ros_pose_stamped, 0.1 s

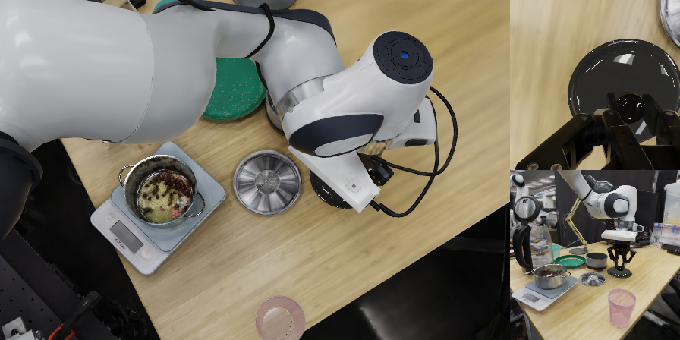R 651 -289 48, -4 -2 -100, 4 100 -2, 30. Camera 339 -367 861, 24 22 -94, 68 -73 0
pose: {position: {x: 0.6510, y: -0.2894, z: 0.0481}, orientation: {x: -0.019, y: -1.000, z: 0.012, w: 0.019}}
gripper: {position: 0.0298}

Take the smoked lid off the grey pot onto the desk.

pose: {position: {x: 0.6634, y: -0.2901, z: 0.0351}, orientation: {x: -0.019, y: -1.000, z: -0.003, w: 0.001}}
gripper: {position: 0.0000}
